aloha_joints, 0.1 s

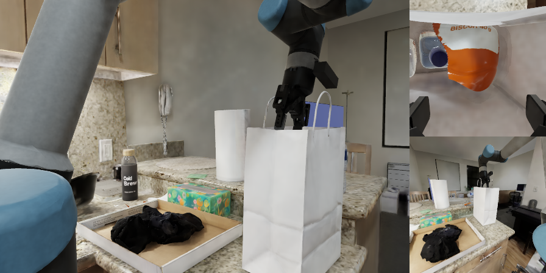R joints -194 -70 78 -79 -91 79, 563 -4 326, -32 6 -95, -95 4 32, 85. Camera -45 -268 361, 75 66 -7, 66 -75 -1
[-3.382, -1.230, 1.359, -1.376, -1.587, 1.384, 1.00]

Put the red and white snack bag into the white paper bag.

[-3.382, -1.275, 1.220, -1.266, -1.585, 1.390, 1.00]
